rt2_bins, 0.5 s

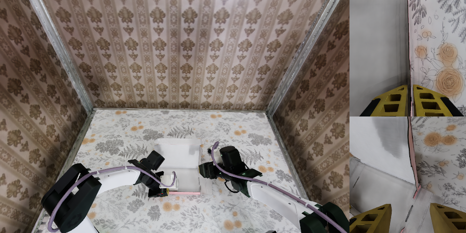R 308 -122 104, 53 48 -70, 42 -87 -28, 43. L 219 52 27, -5 -50 -87, -100 0 6, 1. Camera -81 7 856, 67 2 -74, 3 -100 0

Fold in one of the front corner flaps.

0 137 134 131 119 108 129 136 128 128 128 128 128 128 255
